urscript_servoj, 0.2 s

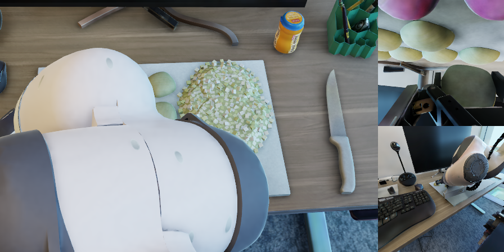R joints -3 50 26 -107 -135 129 134, 713 195 65, 85 -19 -49, 16 98 -11, 67. Camera 152 -2 861, 54 -7 -84, -3 -100 6
servoj([-0.0493, 0.8645, 0.4533, -1.8626, -2.3564, 2.2570, 2.3435])
rq_move(63)

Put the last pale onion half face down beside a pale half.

servoj([-0.0530, 0.9188, 0.4596, -1.8259, -2.4366, 2.2553, 2.4745])
rq_move(179)
